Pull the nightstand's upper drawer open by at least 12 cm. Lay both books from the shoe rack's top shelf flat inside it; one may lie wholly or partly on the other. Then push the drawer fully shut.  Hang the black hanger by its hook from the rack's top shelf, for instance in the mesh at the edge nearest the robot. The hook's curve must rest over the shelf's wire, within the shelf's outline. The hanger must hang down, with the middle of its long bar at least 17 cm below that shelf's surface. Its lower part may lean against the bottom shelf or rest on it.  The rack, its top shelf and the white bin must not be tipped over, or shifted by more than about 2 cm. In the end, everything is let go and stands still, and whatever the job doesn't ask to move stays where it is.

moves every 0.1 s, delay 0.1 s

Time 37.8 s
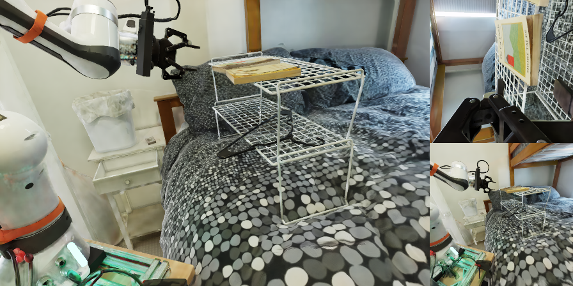C526 R486523449588529537473596489061e382458332

hold
hold
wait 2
R505502499501500497500
R509506498503499494500
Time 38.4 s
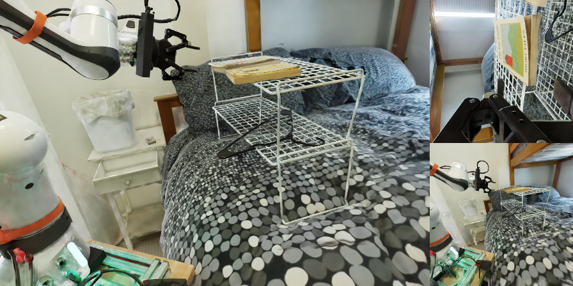C526 R486523449588529537473596488061e382458332

R522515495507497485500
R533525493509495479500
R541530498509495481500
R543531506507496485500
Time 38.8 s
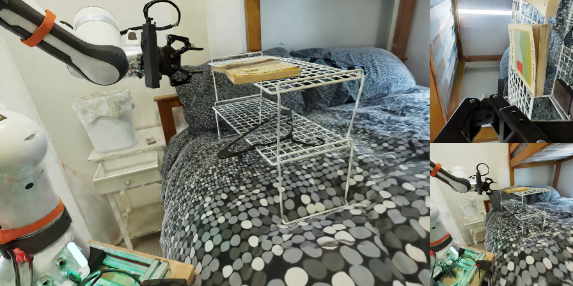C526 R491524446590511542490599495061e384457334

R541523517504497492500
R539516523502498496500
R532509522
R526505518
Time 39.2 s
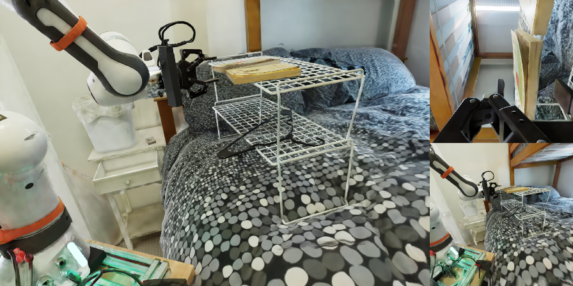C526 R500530448589500545500600500061e391454345

R518504513499500500460
R513504508499500500460
R510504506499500500460
R509504505499500500460
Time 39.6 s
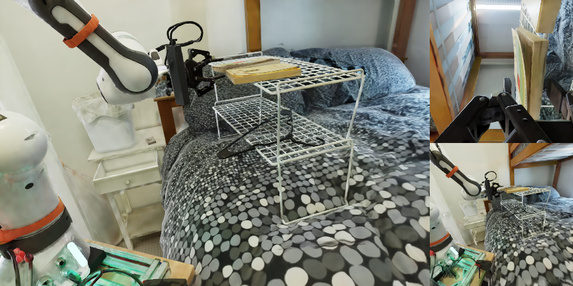C526 R504530450589500545500600500041e394454349

R508504505499500500464
R508504505499500500474
R507503505499500500480
R505503504499500500481
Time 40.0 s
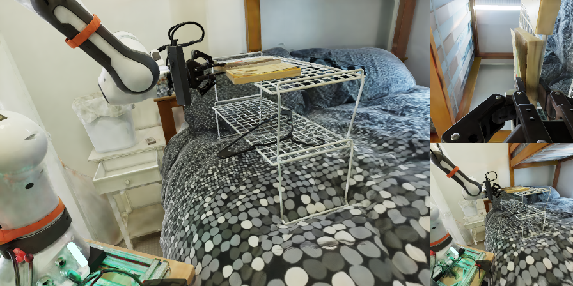C526 R505531451589500545500600500020e395454350

R503502503500500500481
R501501502
hold
hold
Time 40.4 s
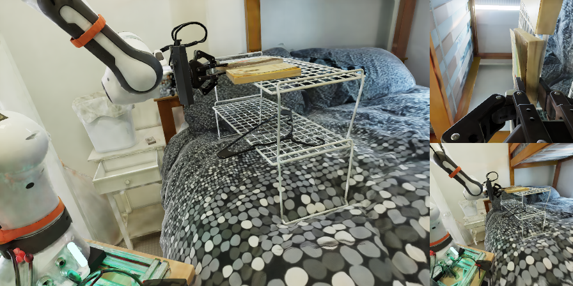C526 R506531452589500545500600500020e396453351

R498500499
R496494498
R495487498
R490468495
R486450493
R470439494500504500490
R455435495499507500490
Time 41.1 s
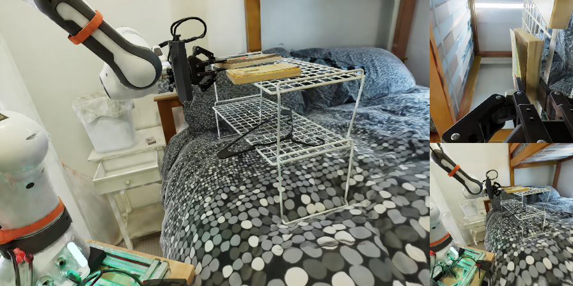C526 R505527452589501545499600500020e394454348

R426449505498514500490
R405466512497518501490
R392483516496521501490
R388495517495523502490
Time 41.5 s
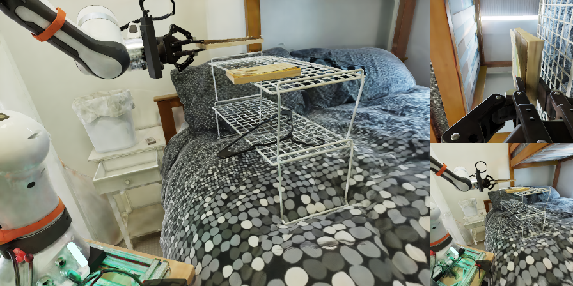C526 R487512457594502533497600503020e386455340

R393509518493520504490
R404518521493517507490
R415532527492512510490
R421542532492508512490
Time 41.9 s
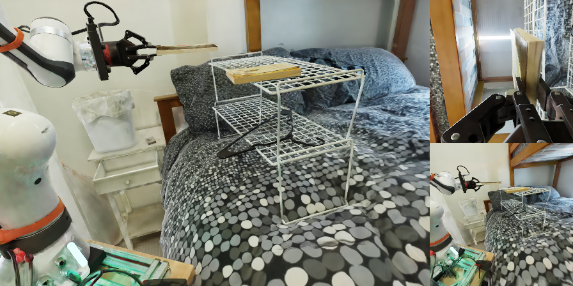C526 R453514463598507517493600503020e383455345

R425555535491503514490
R426564536491499516490
R426569535492497517490
R426571533493496517490
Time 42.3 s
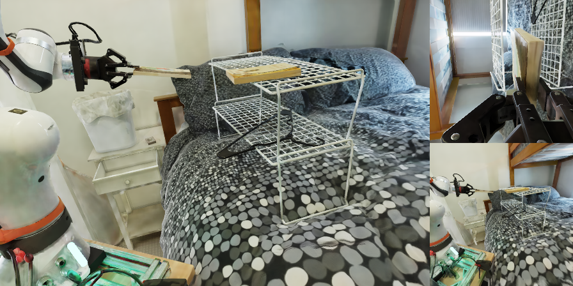C526 R429530473596522517479598496020e385454361

R424572533494495518490
R423573534494494519490
R422574535495494519490
R422573536495494520490
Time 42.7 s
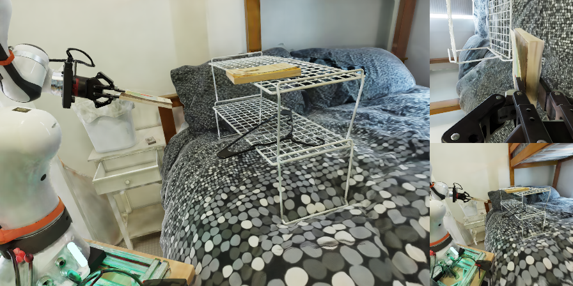C526 R407552483589538524464593488020e386457378

R423574537494494519490
R425575538494495518490
R436576542495496515490
R445577547496497513490
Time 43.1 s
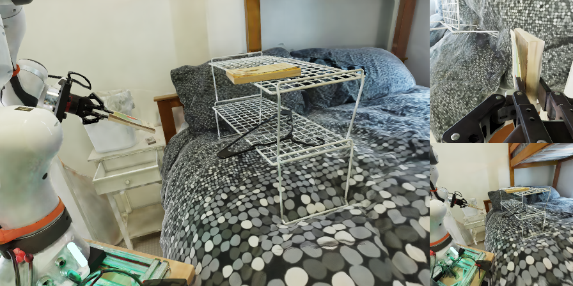C526 R385574493579554529450584481020e385465396

R460579555497498508490
R472580560498500505490
R481574556498501503490e483569558
R485568550e481566547
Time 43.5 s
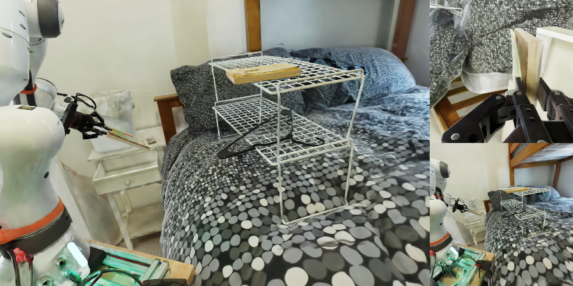C526 R373597506574560530444580477020e383480414

R488552539
R488538530
R490523522
R492512517
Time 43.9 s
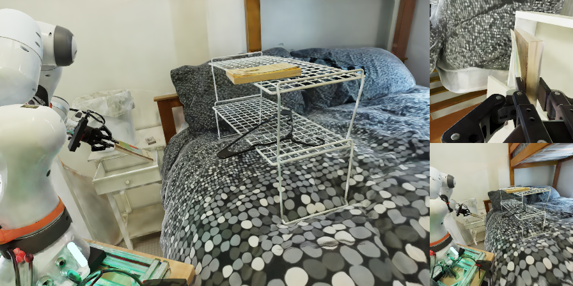C526 R371615516574561528443579477020e379496426

R494503512
R496498509
R497494507
R498493505
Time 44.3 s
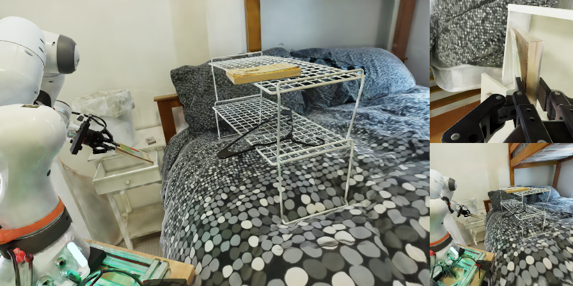C526 R370619518574562528443579477020e378501428

R498493504
R498493503
R498494503
R499495502
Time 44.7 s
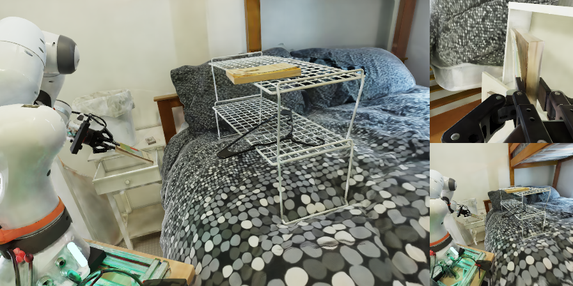C526 R370618519574562528442579478020e378501428

R499496500
R500497499
R501497499
R501498498
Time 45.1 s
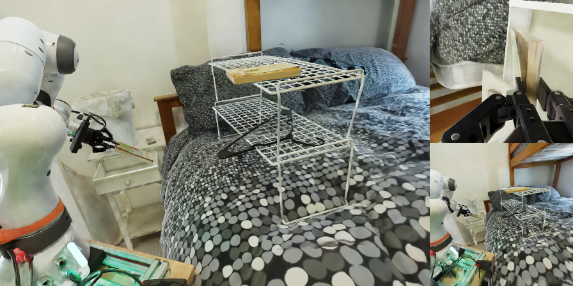C526 R369618520574562528443579478020e377501428

R501498498
R501498498
R501499498
R501499498
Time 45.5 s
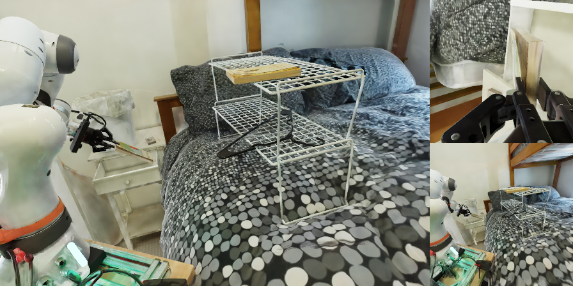C526 R369617520574561529443579477020e377501428

R501500497
R500501497
R500501497
R500501497
hold
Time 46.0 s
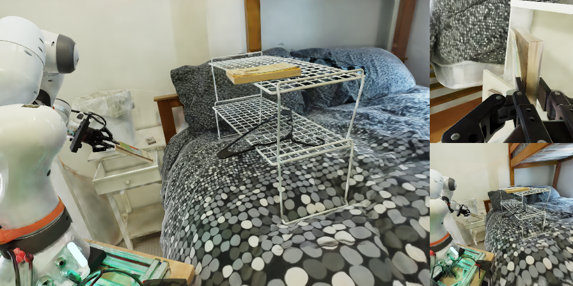C526 R369617520574562528443579477020e378501427

hold
hold
hold
hold
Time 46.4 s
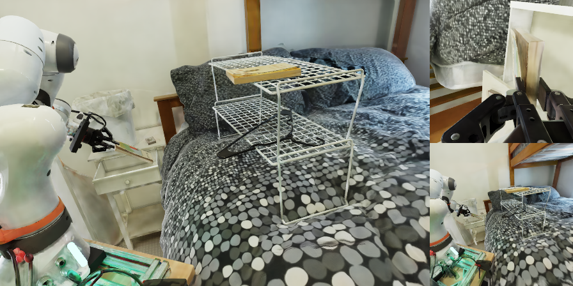C526 R369617519573562528443579477020e378501427

hold
R500508501
R500515501
R500529502
R499543503
R498545504
R497543507
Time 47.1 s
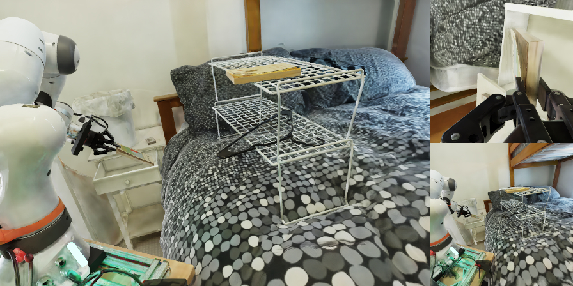C526 R370622518573563527442578475020e377502428

R496537510503500499490
R495527512504500499490
R495519512504500499490
R495513512504500499540
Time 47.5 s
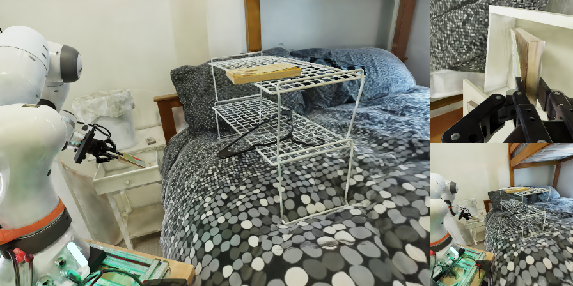C526 R371631517573563527442578475020e376508430

R496510511503500499540
R497510510503500499540
R497510509503500499540
R497511509503500499540
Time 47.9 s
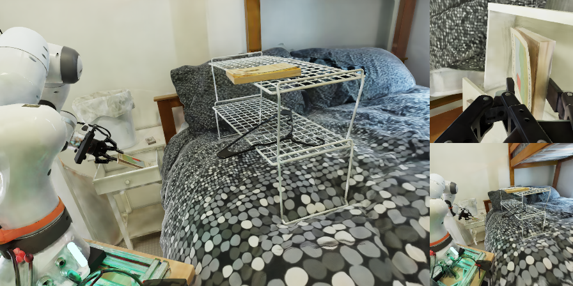C526 R370631518573563527442578475045e376509431

R497510507502501499538
R498508504502501499529
R500503502501501499519
R501499501501501499510
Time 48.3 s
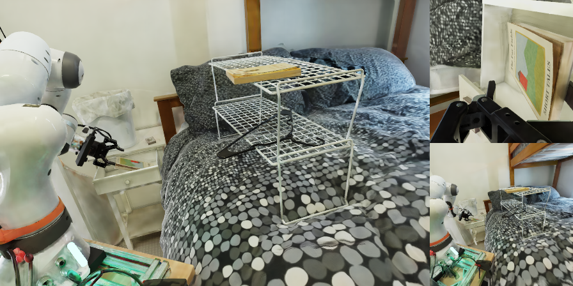C526 R369635520573562529442578477083e375512431

R501496500
R501495499
R501497498
R500498497
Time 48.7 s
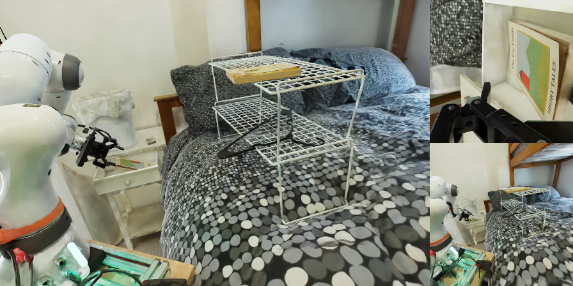C526 R369635521574561529443579478088e375513432

R500498497
R500498497
R500498497
R501502497498500503500
R502506498498500505500
R503516498496500510500
R505526499493499516500
R506534499492500520500
R506538498490500521500
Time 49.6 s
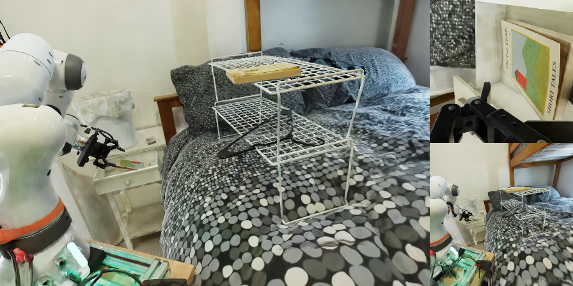C526 R370638521569566528438575477088e378514432

R503539498490500521500
R498539497490499521500
R489531494492499516500
R483522493493499512500
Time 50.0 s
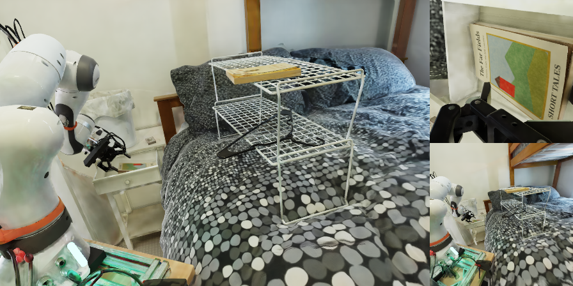C526 R371647521557579523425561473088e386515434

R476513491495499508500
R470507491496498506500e490502500
R471484489497498504500e491483495
R474463487498499503500
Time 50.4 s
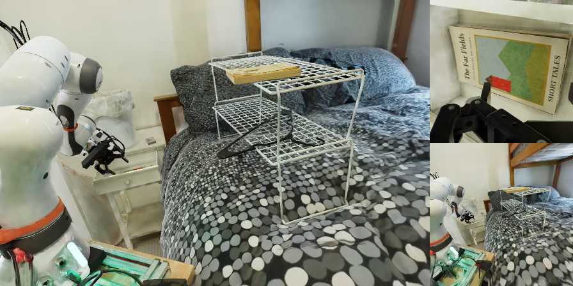C526 R366650518551583520422555471088e387515434

R482443482498499502500
R490429476
R497434472
R503443471497498500500
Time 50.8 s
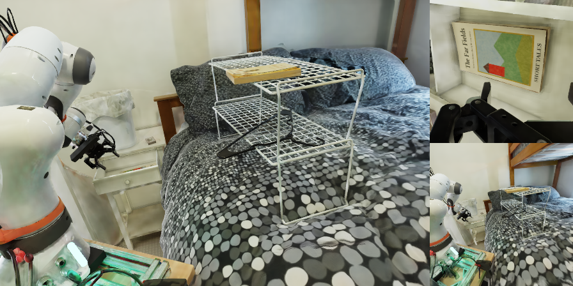C526 R358637516550584521421554471088e386507431

R507461474497498500500
R508474478497499501500
R507486483497499501500
R505492487497500501500
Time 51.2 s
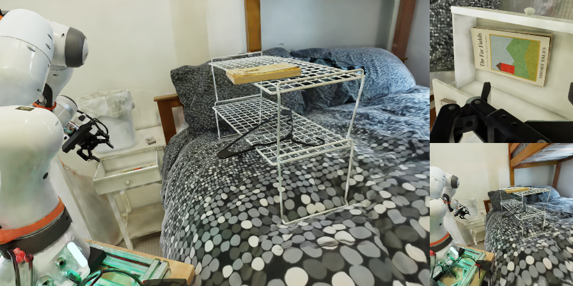C526 R358625511551584521422555471088e387496427

R503496491497500502500
R502497493497500502500
R501497494497500502500
R501497495498500502500
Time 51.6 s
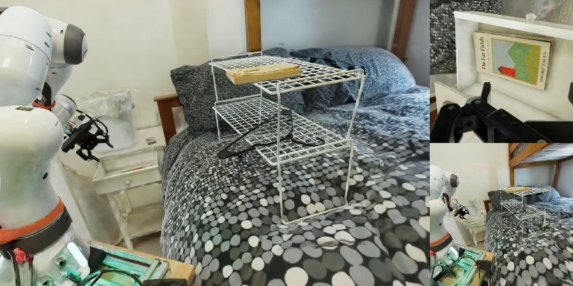C526 R359624509551584520422555471088e387494426

R501497497
R501497498
hold
hold
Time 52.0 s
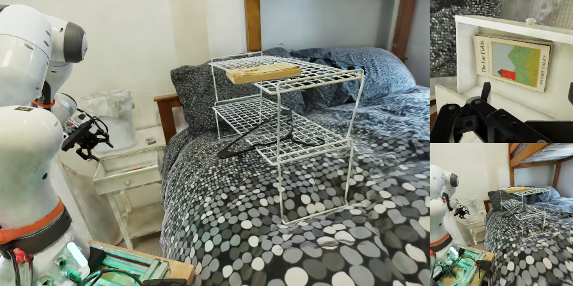C526 R360623508550584519421554470088e388493425

R498502501
R498502501
R499502501
R499501501
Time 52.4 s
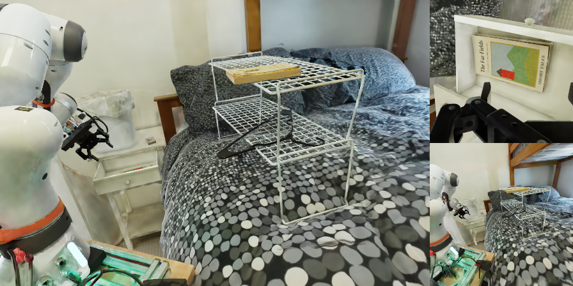C526 R360623508549585519421553469088e388493425

R500501501
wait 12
R505495499500500499500
R510489496500500498500
R527472489501502495500
R542454482502503491500
R559435473503504488492
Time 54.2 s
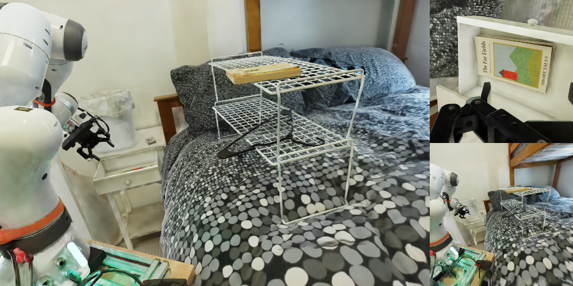C526 R362622508550584519421554470088e389491423

R569422466503504485492
R573416460503504484491
R574414456503504483500
R573414454503504483494
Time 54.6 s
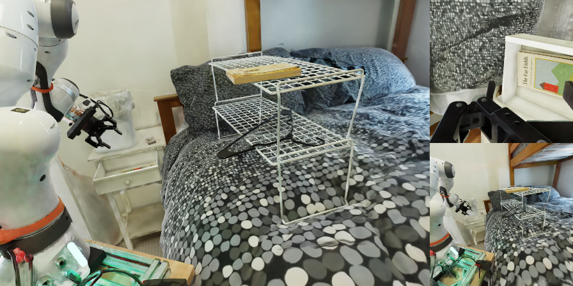C526 R381603503561577519427564476077e392478413

R572415454502505484500
R572416454502505484492
R572417455502505484500
R572420454503504484494
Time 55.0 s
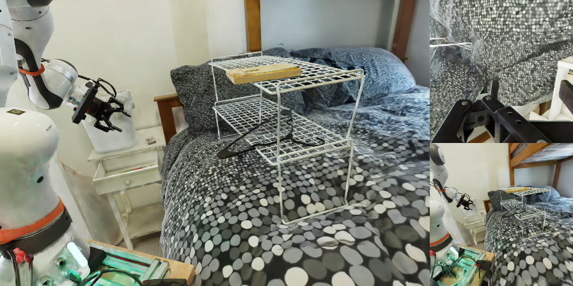C526 R401581494572567518435574482070e393464395

R571423453503504484500
R571428450502504485494
R570432448502503486500
R569437446502503487500
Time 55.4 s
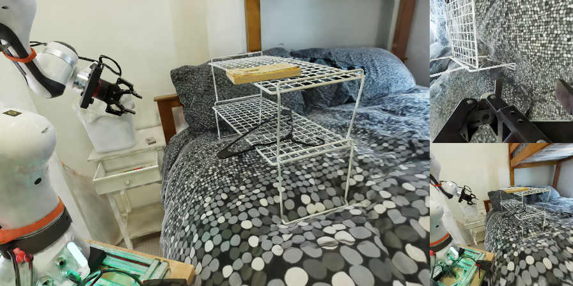C526 R423560483581556516445583487063e390456376

R569441446502502487500
R569447445502500488500
R568452443502500489500
R568458440502499489500
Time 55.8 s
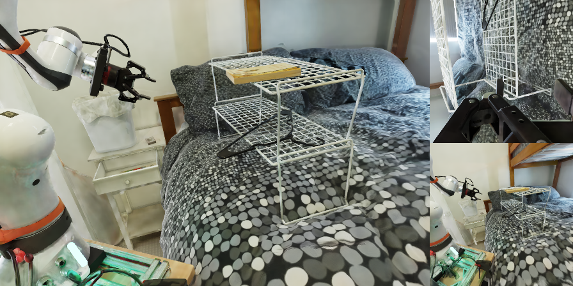C526 R444545469587547512454588491061e386454357

R567461438502499490500e482510432
R566465435502499490500e481513435
R566468434501499491500
R563470435501499492500
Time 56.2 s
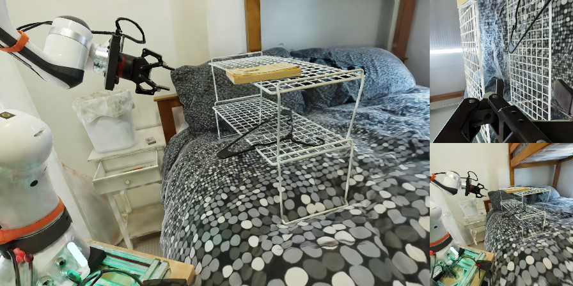C526 R466535452591540511461592494061e382455341

R561471437501500492500
R551474446500500493500
R543477454500499493500
R532481466500499494500
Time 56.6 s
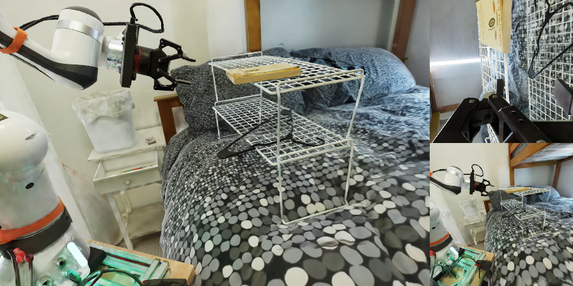C526 R484529434593535510466594497061e378459330

R525484474499499495500
R517487482499499496500
R513489488499499496500
R508490493499499496500
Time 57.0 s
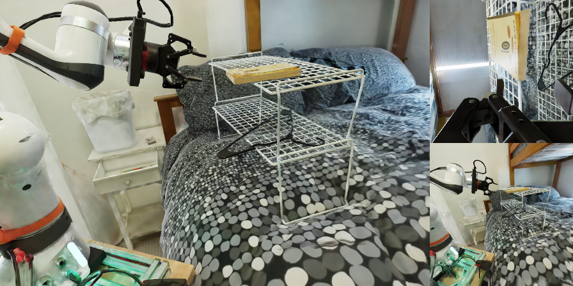C526 R492526426594532510468595498061e375461326

R506491495499499497500
R504492497499499497500
R503492497499499497500
R503492497499499497500
R503492497499499497500
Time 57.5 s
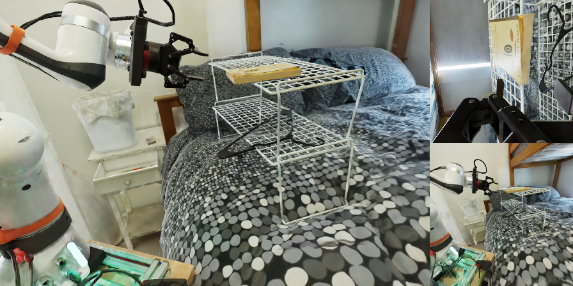C526 R493526425594531511469595498061e375461326

R502493498
R501496498
R500498499
hold
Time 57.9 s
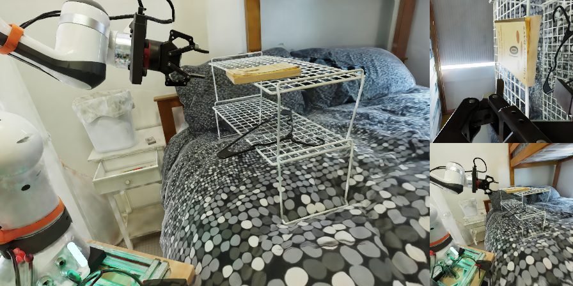C526 R494524424595529511471596497061e374461325

hold
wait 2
R504503499500499496500
R508506497500499493500
R519516491503498484500
